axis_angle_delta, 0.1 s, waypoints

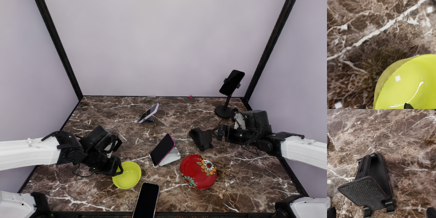R 324 -265 115, 69 36 -63, 14 -92 -38, 95. L 171 189 56, 16 -37 -92, -25 -91 32, 41. Camera -144 5 660, 76 0 -65, 0 -100 1

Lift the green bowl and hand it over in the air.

right position: 0.0 0.0 0.0
left position: 0.0 0.6 -1.0; rotation: 0.79 -0.45 0.41 1.5; gripper: 4.0
